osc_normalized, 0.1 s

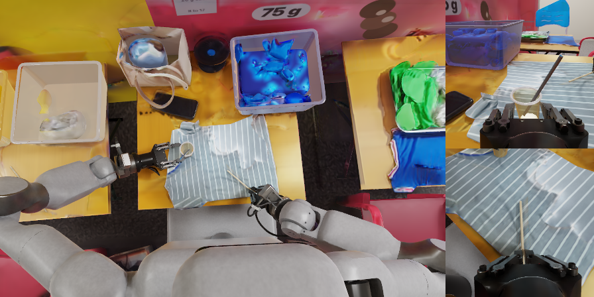R 220 -103 58, 34 35 -87, 72 -69 0, 3. L 364 113 71, 24 -90 -35, -97 -26 0, 42. Camera 150 -6 1231, 18 -1 -98, -5 -100 0

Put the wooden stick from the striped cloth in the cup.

[0.031, 0.026, 0.112, -0.027, -0.082, 0.118, 1.00, 0.000, 0.000, 0.000, 0.000, 0.000, 0.000, 0.09]
